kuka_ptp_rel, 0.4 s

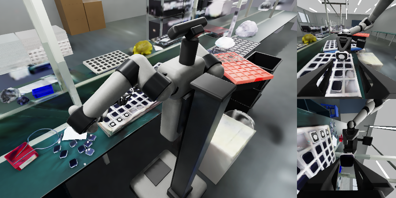R joints -16 52 -40 -110 -65 -48 16, 349 4 202, 5 99 -11, 1 11 99, 37. L joints -28 65 -64 -103 48 -39 -53, 337 55 206, 0 -100 -1, -100 0 1, 67. Camera -308 476 791, 56 -52 -64, -68 -73 0

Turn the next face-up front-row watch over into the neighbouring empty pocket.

R: PTP_REL {A1 4.42, A2 -3.27, A3 5.06, A4 0.31, A5 -2.31, A6 -4.30, A7 1.01}
R: GRIP(0.0)
L: PTP_REL {A1 0.01, A2 -0.89, A3 0.11, A4 -0.23, A5 -0.65, A6 0.80, A7 0.86}
L: GRIP(68.2)
